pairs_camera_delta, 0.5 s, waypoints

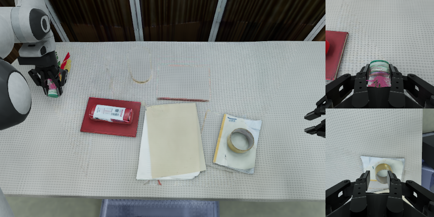R 412 40 641, -23 35 91, -24 88 -40, 33. L -408 -64 867, 0 86 51, -100 -1 0, 34. Camera 835, 0 -42 -91

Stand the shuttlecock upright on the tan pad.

R: position x=+0 y=+0 z=+0 grip=+1 | L: position x=+121 y=+13 z=-67 rotation rx=+23.4 ry=-11.9 rz=-12.3 grip=+1
